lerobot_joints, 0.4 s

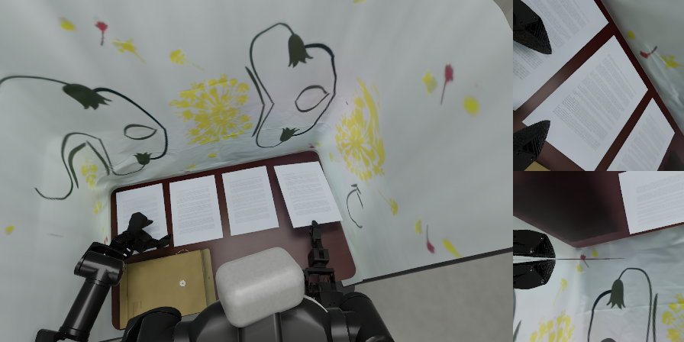R joints 44 -20 18 -128 74 28 -8, 344 -233 149, 97 -7 -22, 21 -15 97, 2. L joints 26 61 9 -111 35 36 -28, 393 373 75, 48 -38 -79, -62 -78 0, 92. Camera 70 -3 1301, 41 -2 -91, -8 -100 -1
{"right_j1.pos": 44.5, "right_j2.pos": -19.9, "right_j3.pos": 18.2, "right_j4.pos": -128.1, "right_j5.pos": 73.7, "right_j6.pos": 28.3, "right_j7.pos": -7.6, "right_grip.pos": 2, "left_j1.pos": 26.1, "left_j2.pos": 61.2, "left_j3.pos": 9.4, "left_j4.pos": -111.1, "left_j5.pos": 35.4, "left_j6.pos": 36.3, "left_j7.pos": -28.2, "left_grip.pos": 100}

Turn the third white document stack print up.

{"right_j1.pos": 36.5, "right_j2.pos": -20.9, "right_j3.pos": 21.1, "right_j4.pos": -120.8, "right_j5.pos": 79.2, "right_j6.pos": 31.1, "right_j7.pos": 3.0, "right_grip.pos": 0, "left_j1.pos": 26.1, "left_j2.pos": 61.2, "left_j3.pos": 9.4, "left_j4.pos": -111.1, "left_j5.pos": 35.4, "left_j6.pos": 36.3, "left_j7.pos": -28.2, "left_grip.pos": 100}
